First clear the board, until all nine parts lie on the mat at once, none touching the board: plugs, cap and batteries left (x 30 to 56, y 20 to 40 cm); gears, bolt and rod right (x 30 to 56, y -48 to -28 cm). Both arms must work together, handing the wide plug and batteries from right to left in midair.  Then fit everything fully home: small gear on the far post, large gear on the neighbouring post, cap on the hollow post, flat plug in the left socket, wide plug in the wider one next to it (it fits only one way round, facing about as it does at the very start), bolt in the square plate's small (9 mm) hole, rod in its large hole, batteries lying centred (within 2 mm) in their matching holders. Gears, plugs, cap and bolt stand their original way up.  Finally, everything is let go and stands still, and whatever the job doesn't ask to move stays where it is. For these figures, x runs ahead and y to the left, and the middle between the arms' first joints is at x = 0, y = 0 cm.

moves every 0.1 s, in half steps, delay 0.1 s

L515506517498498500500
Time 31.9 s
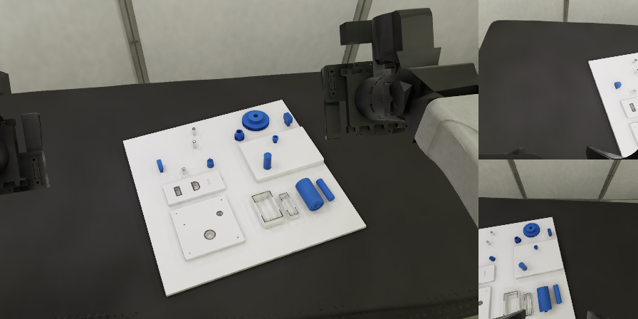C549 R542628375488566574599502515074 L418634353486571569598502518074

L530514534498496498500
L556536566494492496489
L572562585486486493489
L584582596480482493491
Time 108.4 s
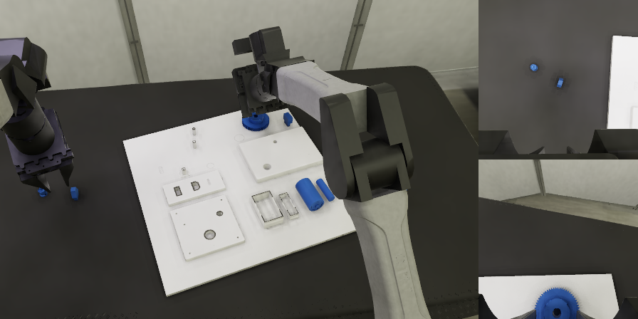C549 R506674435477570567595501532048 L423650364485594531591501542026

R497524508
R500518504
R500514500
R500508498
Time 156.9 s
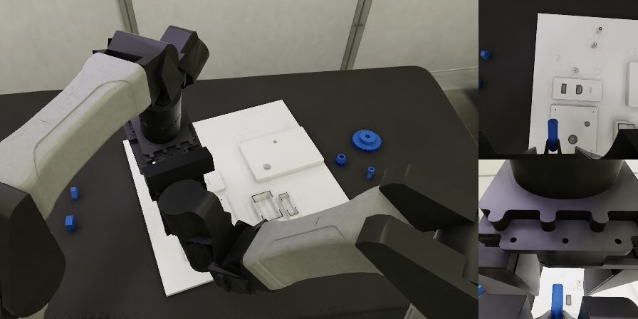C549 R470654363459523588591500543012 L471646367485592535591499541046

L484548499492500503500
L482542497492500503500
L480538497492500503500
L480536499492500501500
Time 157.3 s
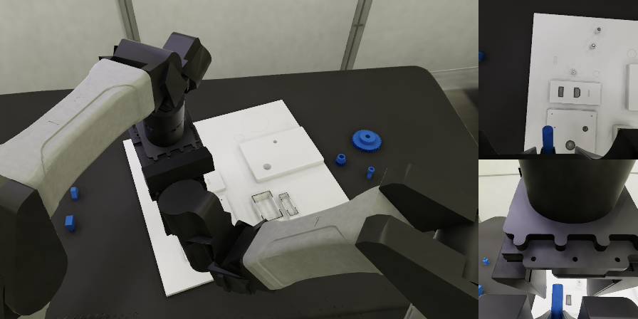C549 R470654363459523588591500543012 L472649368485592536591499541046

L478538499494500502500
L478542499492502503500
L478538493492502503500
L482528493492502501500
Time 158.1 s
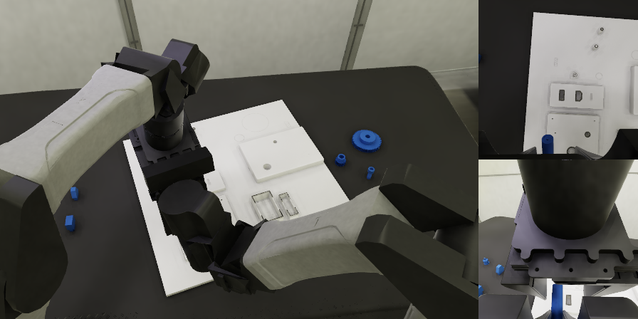C549 R470654363459523588591500543012 L471652369485592536591499541046

L487518491494502502500
L494512494
L500504498
hold
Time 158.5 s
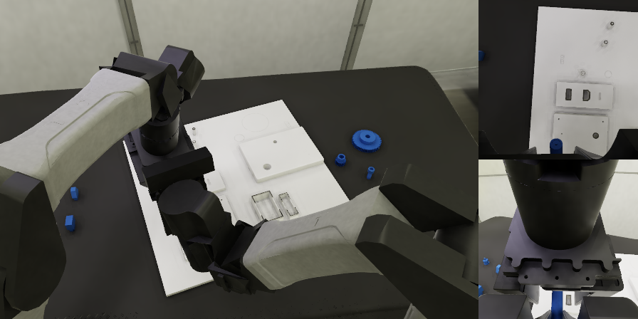C549 R470654363459523588591500543012 L468655368484593533591501541046

hold
hold
hold
L500498500500498500460
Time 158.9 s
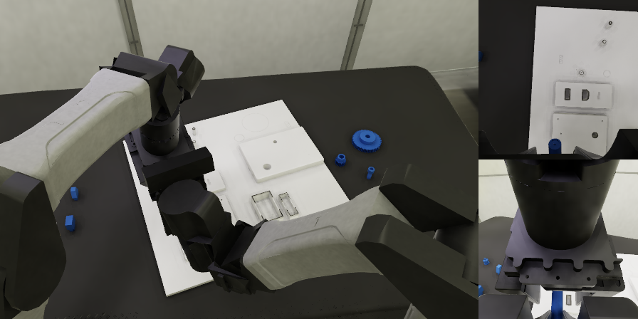C549 R470654363459523588590500543012 L469655368484593533591501541046

L500498500500498500460
L500498500500498500469
L500498500500498500488
L500498500500498500489
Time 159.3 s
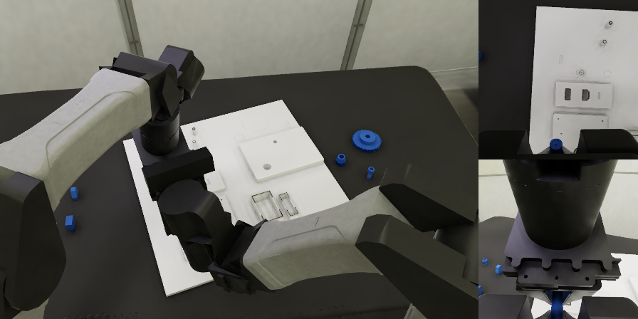C549 R470654363459523588591500542012 L468655368484593533591501541012

L500498500500498500489
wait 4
R500500500500500500520
R500500500500500500520
R500500500500500500519
L502498504
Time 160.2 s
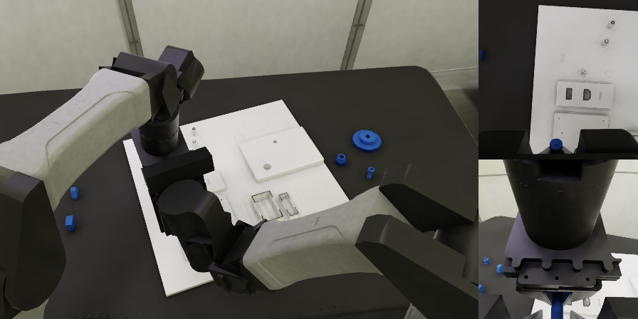C549 R470654363458523588590500543033 L468655368484593532591501542012

L502498504
L502498504
L502498502
L502496502
L502496502
L502496502
R507496488
R512492475
R521482459502500502500 L476496492500488494490
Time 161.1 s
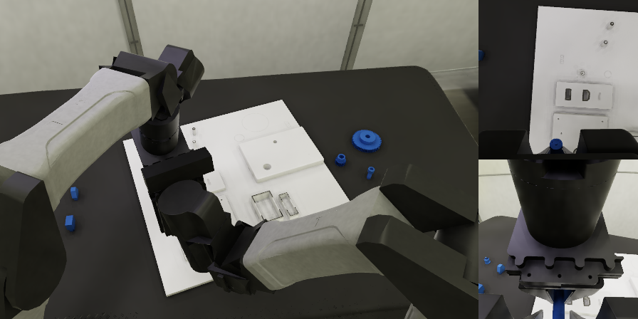C549 R469654363458523588590500543032 L468655368484593532591501542012

R531478450504504504500 L451492487501474490490
R539486457502506502500 L412506474497452484490
R540492467500508500500 L386512464493438480490
R559490488500506502500 L381516458494430478490
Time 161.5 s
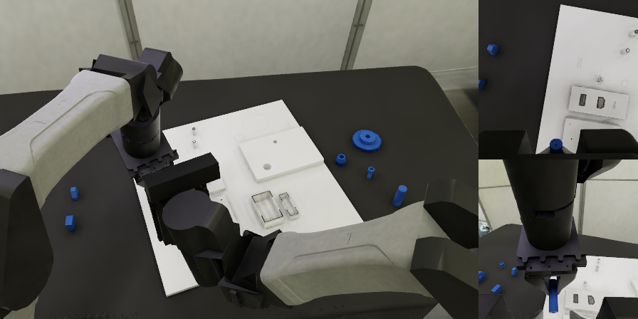C549 R470646355455519587589503546032 L459657367482595527584500555012

R576484499498502504500 L385520458494428476490
R609496511494494496500 L391524456492428473490
R635508525491490489500 L393524457492428473490
R647530526485484479500 L395522459494428474490
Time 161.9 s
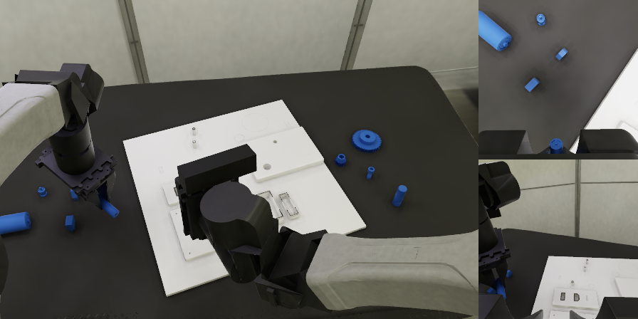C549 R484641355455519588589506544032 L437662361483598514556498583012

R641544522482476473500 L397518459496428474490
R635546517478468468500 L399524459496428474490
R633544515478464468500 L399532459496430476490
R631530515480460471500 L416552462496440478490
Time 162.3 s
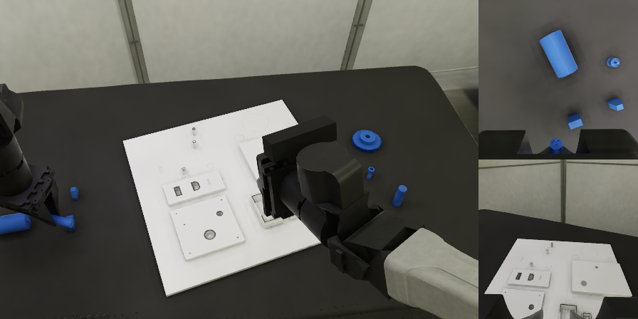C549 R513645362459535584590500543032 L416666356491599504519498598012

R627500519488456477500 L434574467495448480490
R628482527494454478500 L466580472491464481490
R632486531496454476500 L486572471489474483490
R631512519487454479500 L497554480493484489490
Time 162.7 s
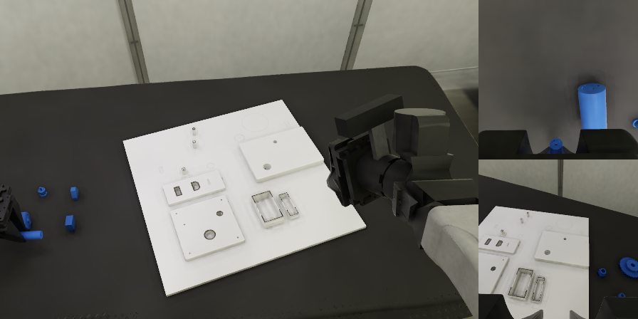C549 R541647365459554574587497550032 L403675353497600501492499600012

R630532507481456481500 L501540484497488492490
R610534501485458487500 L503538482496492494490
R594528502491464489500 L507540480496494494490
R577514511501470488500 L509534481494496494490
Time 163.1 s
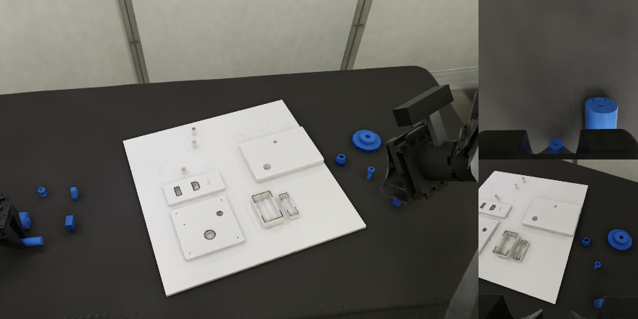C549 R562652364452569555579506561032 L402679353499600501488498599012

R569508519505476488500 L509526479494496494490
R547506517507484490500 L509520481494496494490
R527510510507490492500 L507518480496496494490
R512512503502494496500 L507518482496496496490
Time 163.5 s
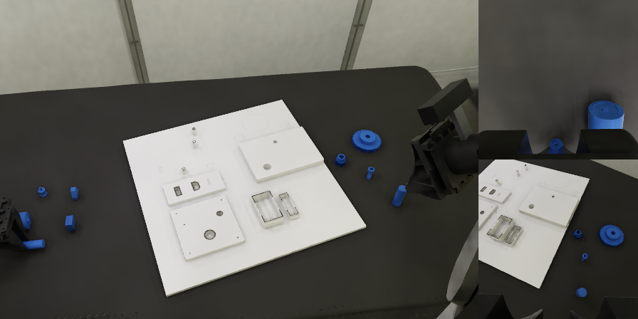C549 R571652365450571550573503569032 L402681353499600501488499599012

R510512501 L507518482496496496490
R508512501 L507512486496498496490
R508512501 L505506492
R508510499 L502502496
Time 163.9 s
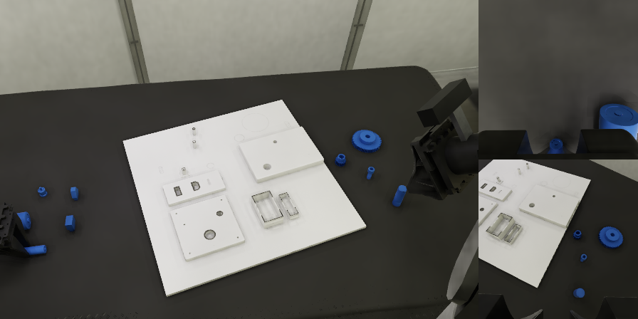C549 R571652366450571550571501570032 L403683351501600499486501599012

R506508498
R504504498
hold
hold
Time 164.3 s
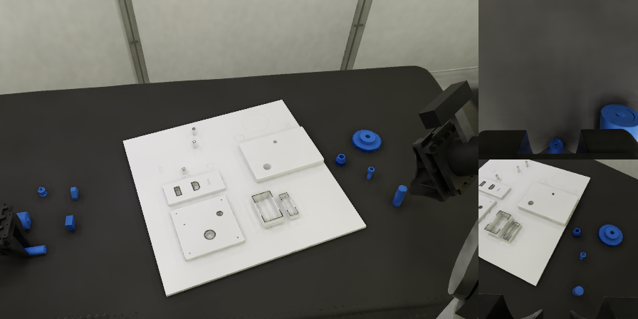C549 R572653366450571550571501570032 L403683351501600499486501599012

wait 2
L500500498500500500517
L500498498500500500517
L500498498498500500516
L501498490
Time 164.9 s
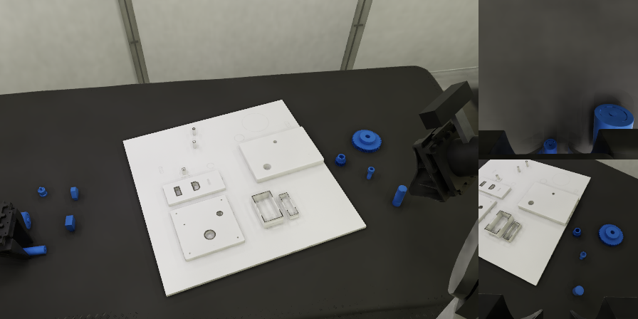C549 R572653366450571550571501570032 L403683352501600502485498599029

L501498490
L500498494
L496482498500502504500
L496464502504502504500
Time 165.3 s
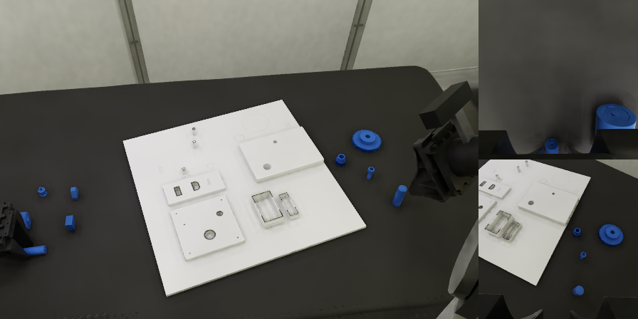C549 R572653366450571550571501570032 L403683351502600501485500599028

L491450513510502507500
L489436519513502509500
L488422529519508513500
L487412541523516516500
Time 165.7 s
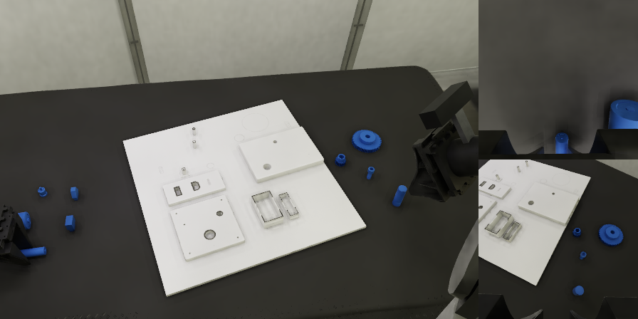C549 R572653366450571550571501570032 L405682348504600497485503599028

L494418554523540520500
L504432562523560522500
L515446567520574523500
L518458565520580525500
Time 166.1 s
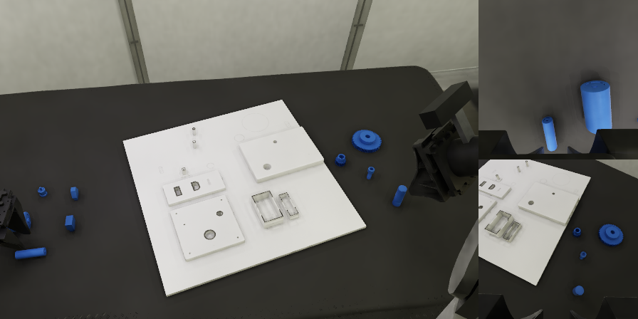C549 R572653366450571550571501570032 L405674353498600503502497600028

L516470563518582525500
L514478563518584527500
L511482569518584527500
L511484569518584525500
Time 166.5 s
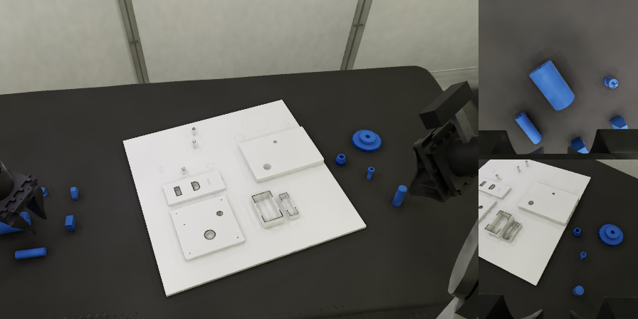C549 R572653366450571550571501570032 L409672359493599511536492593028

L511482569520584525500
L513482569520584525500
L517480569520584525500
L519482571520584525500
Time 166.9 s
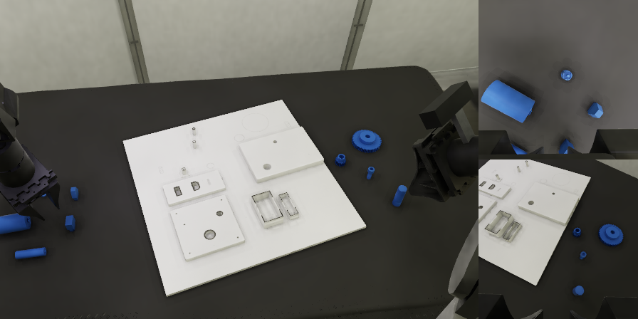C549 R572653366450571550571501570032 L413672367490597524574491567028

L519482569518582525500
L519480569518580523500
L516478563517568519500
L516476557517556515500
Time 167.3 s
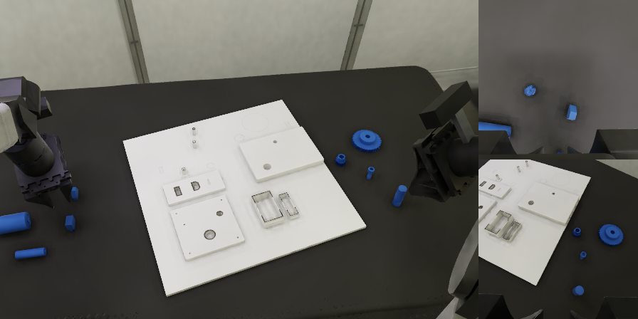C549 R572653366450571550571501570032 L415673372490594532592497539028

L511476547515538509500
L509476541514524505500
L508478537512516503500
L508478537512512503500
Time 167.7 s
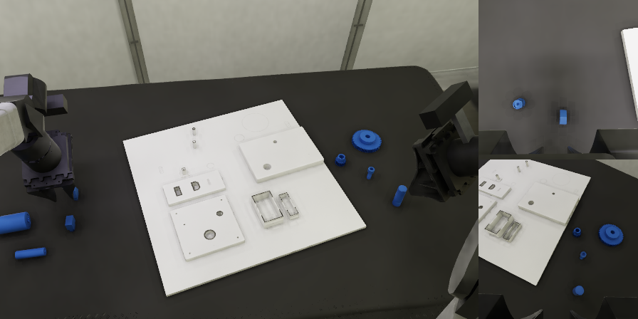C549 R572653366450571550571501570032 L416673375493593536598500519028

L508478535512508503500
L508478535512508501500
L508480529508506501500
L505486518506504500500
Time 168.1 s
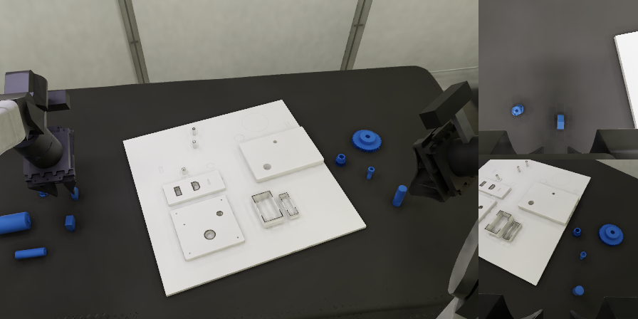C549 R572653366450571550571501570032 L417671378493592539599501516028

L503494508
hold
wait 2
L500514506
L499526512500502500500
